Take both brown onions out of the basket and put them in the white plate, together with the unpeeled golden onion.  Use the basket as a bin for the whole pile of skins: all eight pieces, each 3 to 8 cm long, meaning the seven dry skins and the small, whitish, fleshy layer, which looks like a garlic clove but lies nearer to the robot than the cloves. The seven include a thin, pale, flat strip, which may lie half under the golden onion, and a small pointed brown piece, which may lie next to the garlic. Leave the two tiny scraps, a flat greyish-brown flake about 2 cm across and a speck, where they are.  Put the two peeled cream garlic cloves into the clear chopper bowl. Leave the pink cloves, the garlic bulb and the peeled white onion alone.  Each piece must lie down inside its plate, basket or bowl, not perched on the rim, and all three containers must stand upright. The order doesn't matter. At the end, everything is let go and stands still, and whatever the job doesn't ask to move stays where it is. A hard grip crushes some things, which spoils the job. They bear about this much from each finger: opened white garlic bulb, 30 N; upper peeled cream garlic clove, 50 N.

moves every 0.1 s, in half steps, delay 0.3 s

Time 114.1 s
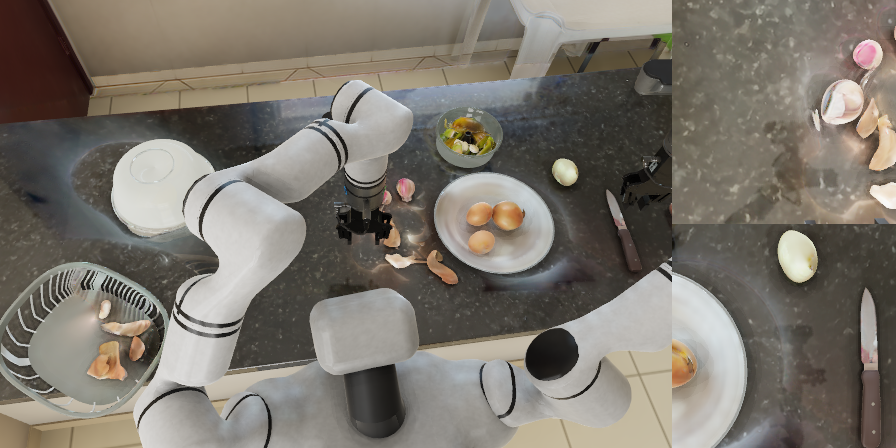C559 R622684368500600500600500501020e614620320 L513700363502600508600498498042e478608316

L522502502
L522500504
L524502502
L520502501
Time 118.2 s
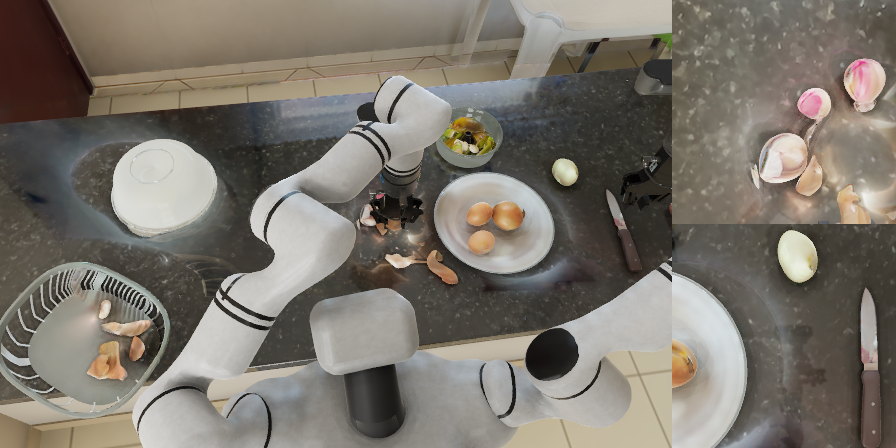C559 R622684368500600500600500501020e614620320 L527707374505599511600495500024e489624324

hold
hold
L478484492
L455468487
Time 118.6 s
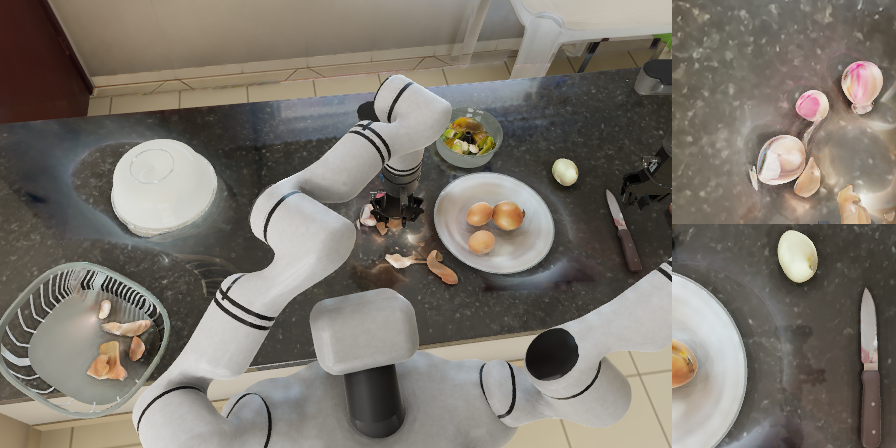C559 R622684368500600500600500501020e614620320 L527706374505599511600495500024e487622323

L437462490
L430470491
L427484489500498500490
L429490487
L427494487498500500490
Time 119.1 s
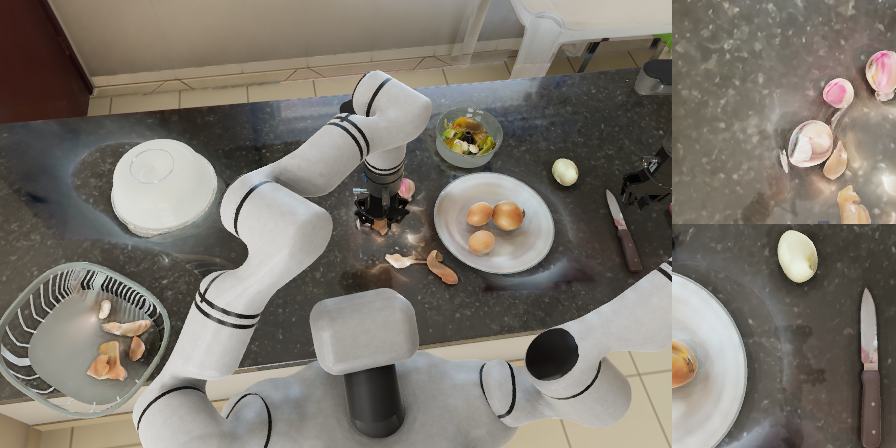C559 R622684368500600500600500501020e614620320 L515702370505599510600495499024e478612320

L425494487
L425496487
L427496485
L427496487500498500490
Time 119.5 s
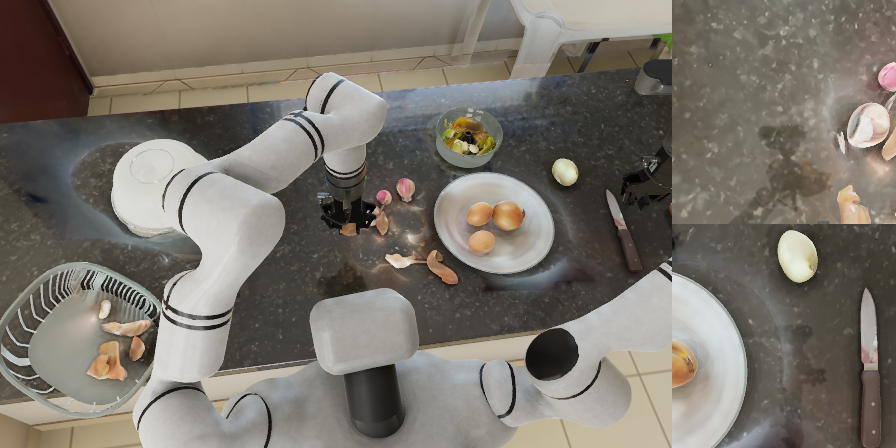C559 R622684368500600500600500501020e614620320 L502701367504600509600496498024e469606317

L427496487
L427498485498498500490
L427498485
L427498485
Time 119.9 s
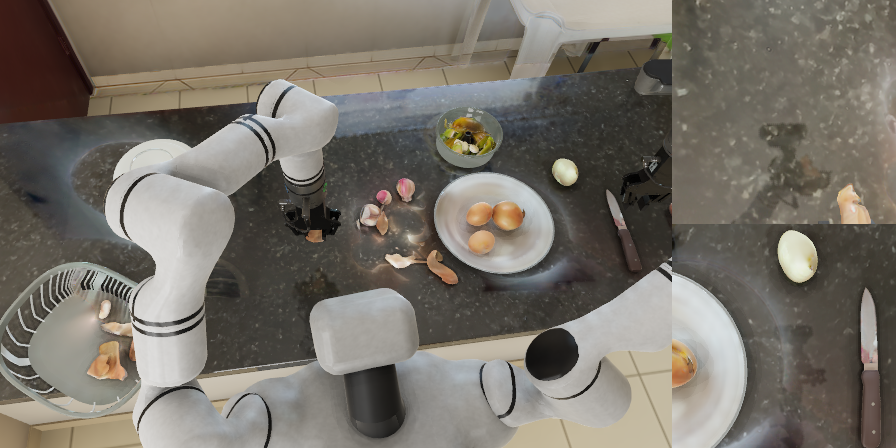C559 R622684368500600500600500501020e614620320 L488701363504600508600496499024e458602313

L427498485500498500490
L427498485
L427498485498498502490
L427498483
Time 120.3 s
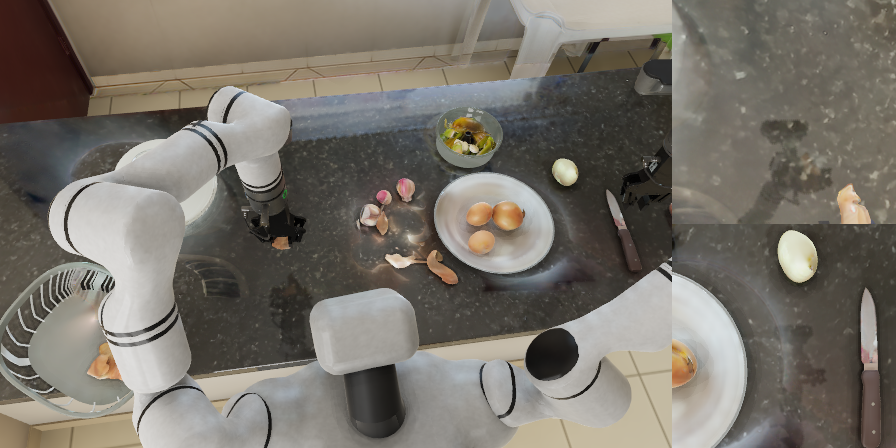C559 R622684368500600500600500501020e614620320 L472701359503600507600497498024e447600308

L427500483
L425500483
L427500483498498500490
L427500481
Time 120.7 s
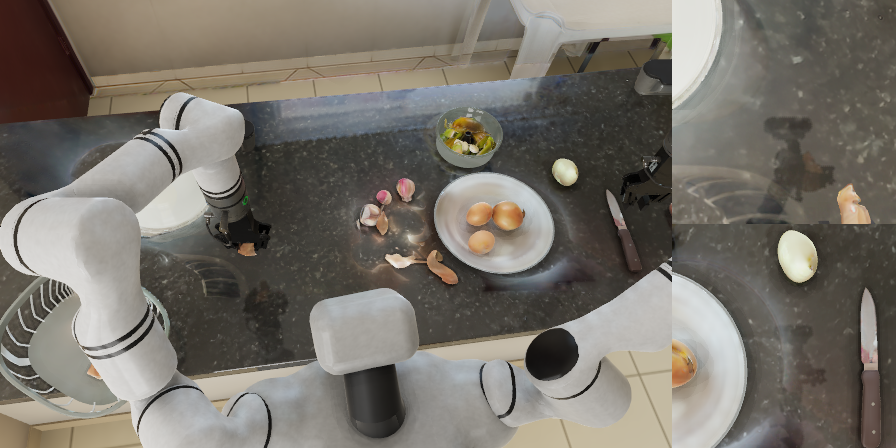C559 R622684368500600500600500501020e614620320 L458701356502600506600498498024e438600304

L427500481
L425500481498496500490
L425500481
L425500483
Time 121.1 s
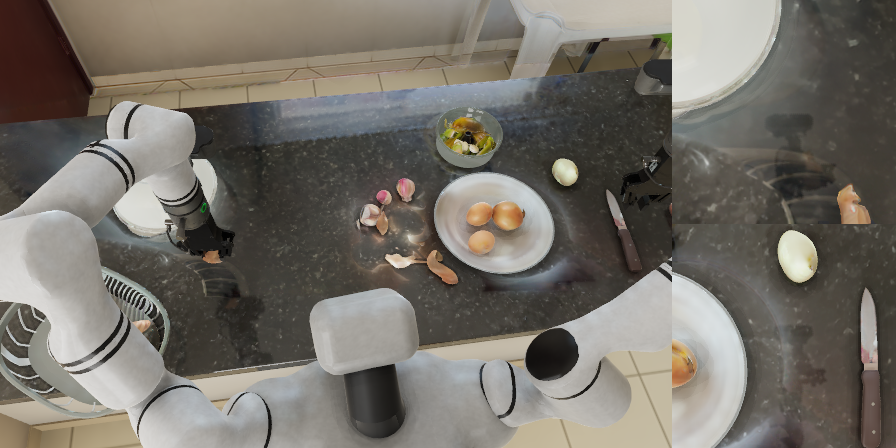C559 R622684368500600500600500501020e614620320 L446701353502600505600498498024e431601299

L427500483
L427500483498496500490
L425500481
L425500481
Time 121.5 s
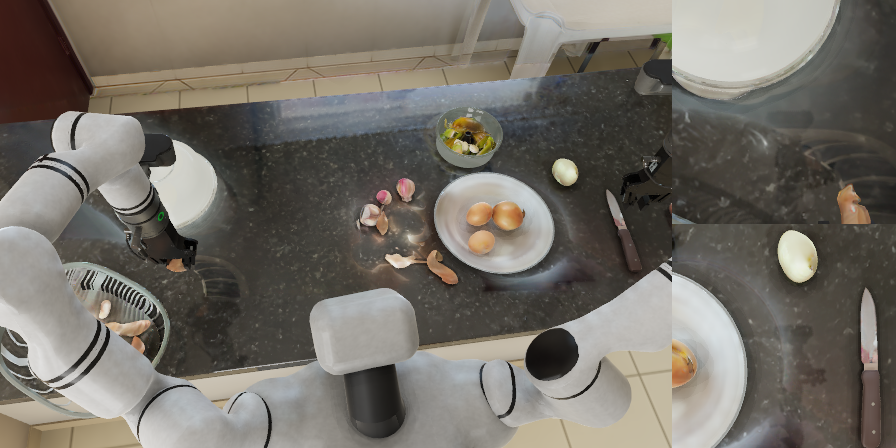C559 R622684368500600500600500501020e614620320 L432701349502600504600498498024e425602295

L425500481498498502490
L425500481
L425500481
L423500479
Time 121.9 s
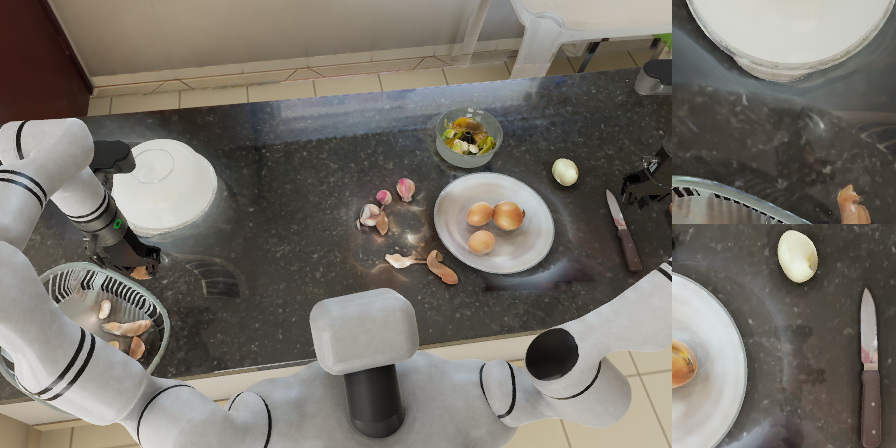C559 R622684368500600500600500501020e614620320 L416701345501600503600499498024e420604292

L425500479498496502490
L425502479496494502490
L427504479
L429518479
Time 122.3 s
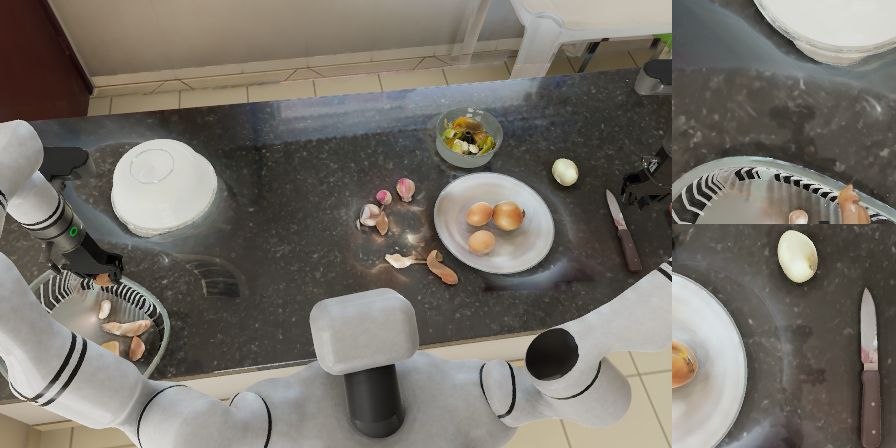C559 R622684368500600500600500501020e614620320 L403700342501600502600499498024e418606291

L435532479
L455546485
L475550488
L490546493496500500490
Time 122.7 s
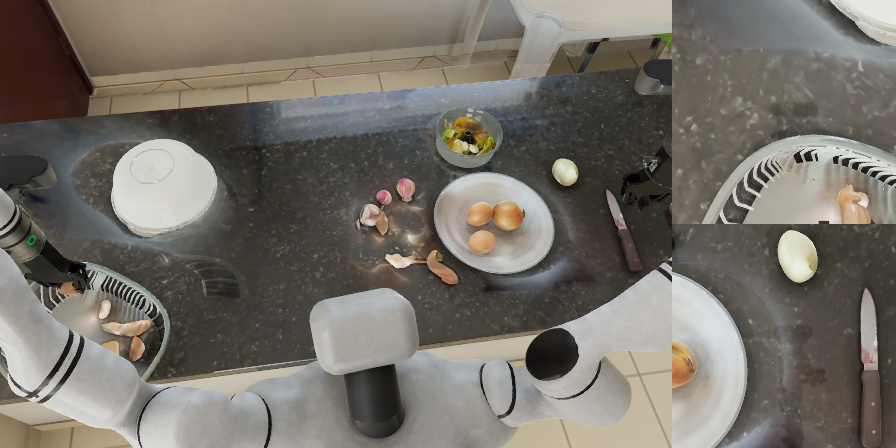C559 R622684368500600500600500501020e614620320 L389704339500600501600500499024e416609293

L494528494
L496522496
L496524498
L498524496
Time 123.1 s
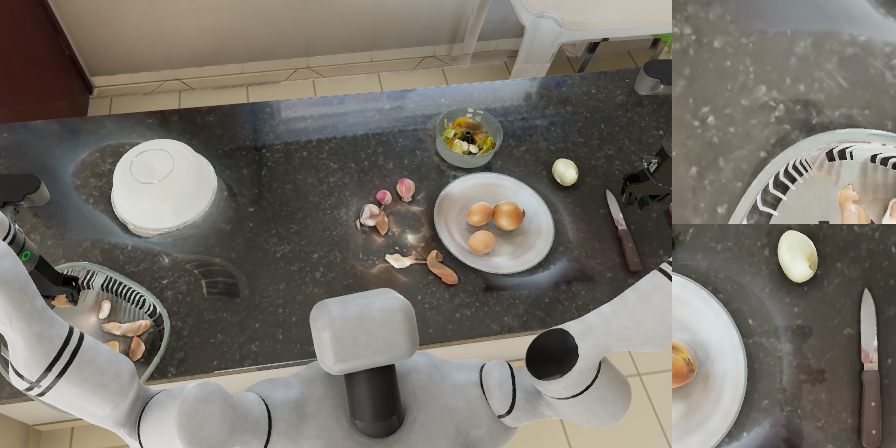C559 R622684368500600500600500501020e614620320 L387711338500600500600500500024e414611296

L500520496
L500518498
L500518498
L498516498
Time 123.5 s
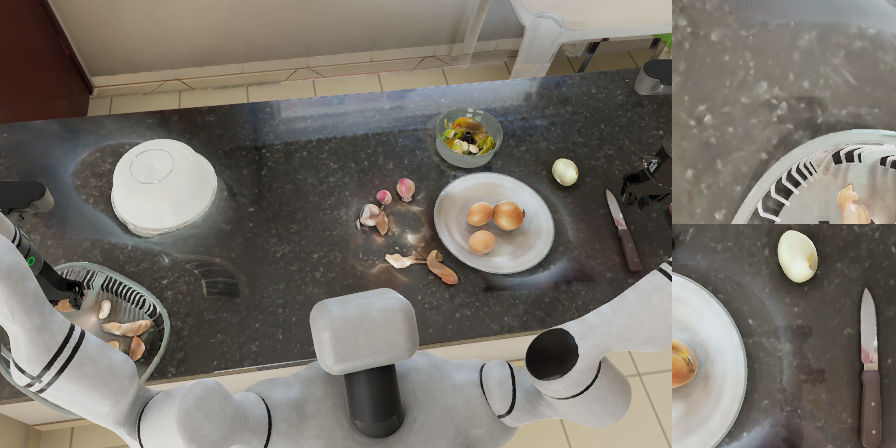C559 R622684368500600500600500501020e614620320 L387715338500600500600500500024e414612297

L498514498
L500508498
hold
hold
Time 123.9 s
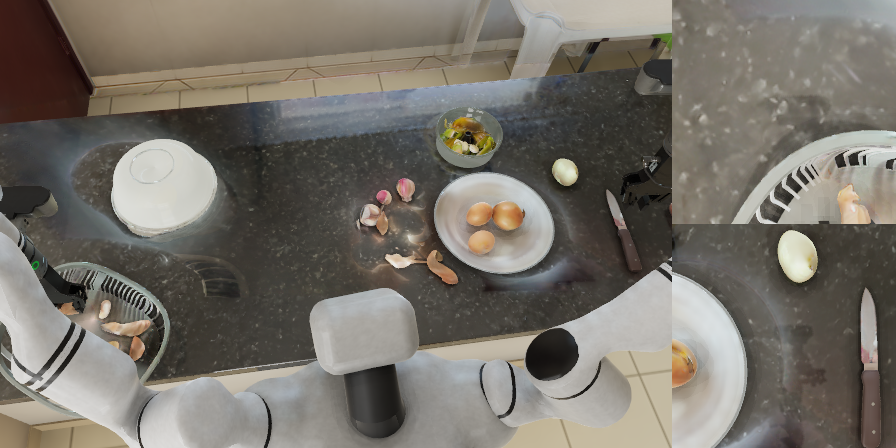C559 R622684368500600500600500501020e614620320 L387718338500600500600500500024e414612298

hold
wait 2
L498500500500500500519
L498498500500500500519
L500456500500500500516
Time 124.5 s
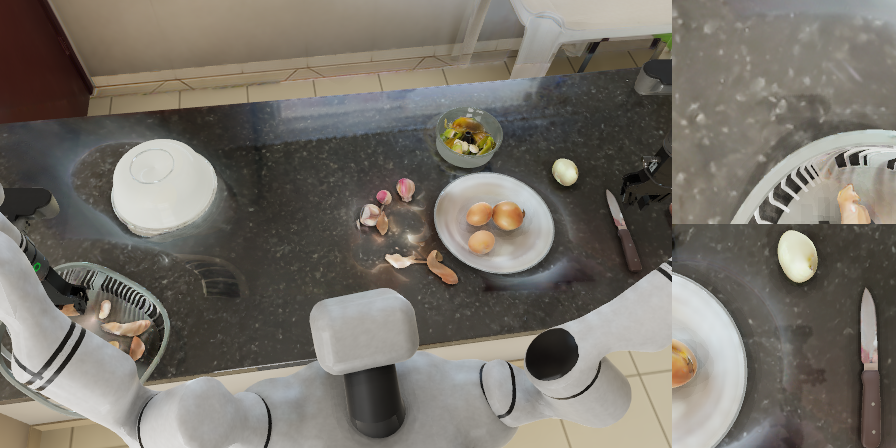C559 R622684368500600500600500501020e614620320 L387719338500600500600500500025e414612298

L502414500500502500500
L519408509504512502500
L539426511502520500500
L561456514502522498500
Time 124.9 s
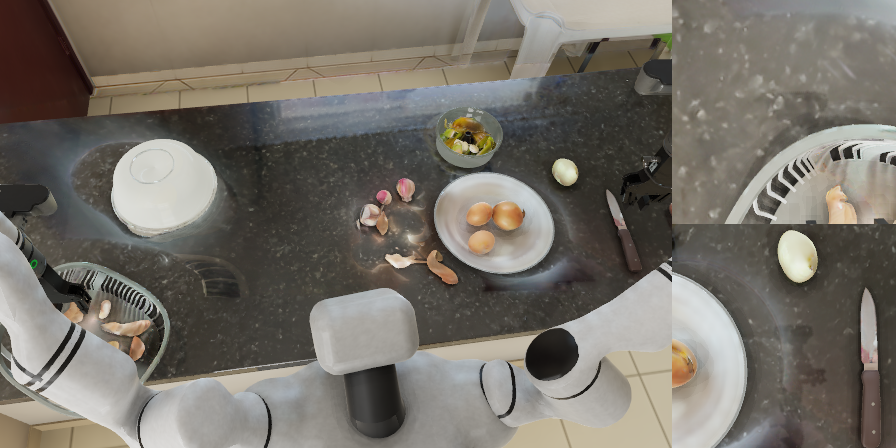C559 R622684368500600500600500501020e614620320 L388708337500600499600500498041e415610295

L565480515502520500500
L571494513502520500496
L569496515502520500500
L569498513500522498500
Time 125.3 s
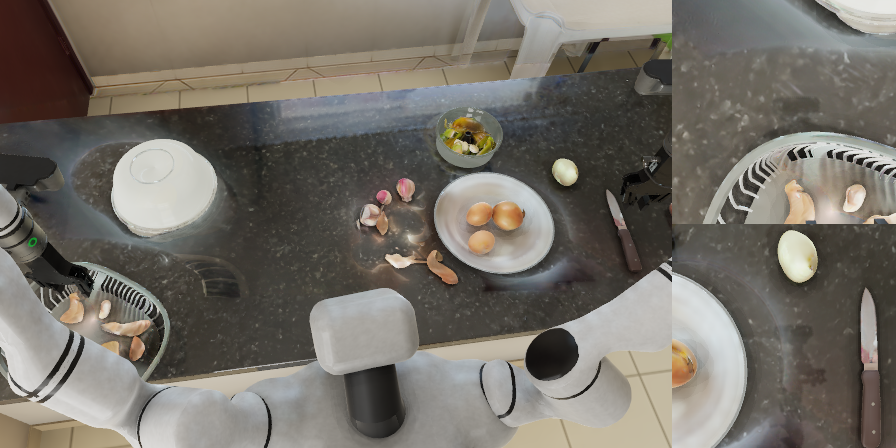C559 R622684368500600500600500501020e614620320 L397701339500600500599500486041e417607292

L569498513500522498500
L569498511500520500500
L569498511500520500500
L569500513500520500500
